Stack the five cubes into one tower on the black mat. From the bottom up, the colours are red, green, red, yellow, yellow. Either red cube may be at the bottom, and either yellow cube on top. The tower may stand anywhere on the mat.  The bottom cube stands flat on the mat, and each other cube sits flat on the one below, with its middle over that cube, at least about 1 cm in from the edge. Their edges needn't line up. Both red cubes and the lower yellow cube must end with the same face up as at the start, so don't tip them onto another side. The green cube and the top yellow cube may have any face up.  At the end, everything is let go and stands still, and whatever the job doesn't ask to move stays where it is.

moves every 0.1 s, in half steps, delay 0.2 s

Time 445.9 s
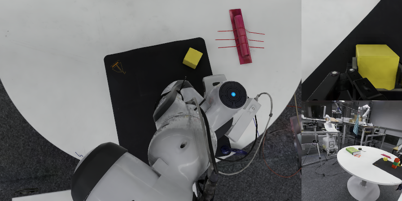C580 R544780287500600501440501420050e489629228

R472326489496570501490
R458338488496582501490
R450352486494588501490
R429378488494588499490
R412398488494586499490
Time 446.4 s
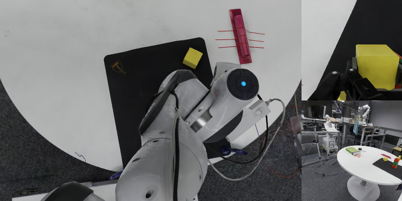C580 R540750288499600502413500450050e478618214

R389446491494576499490
R374486494494568499490
R393514492494546499490
R419528494495526497490
R462522495495514495490
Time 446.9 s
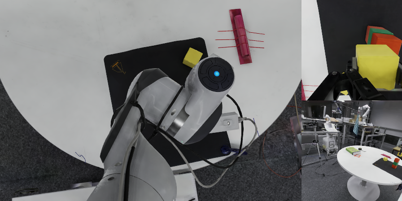C580 R522739289498600502400498490050e469613201

R492512498497508493490
R508504502499506494490
R514498503499504494490
R513498505499504494490
R513498505499504494490
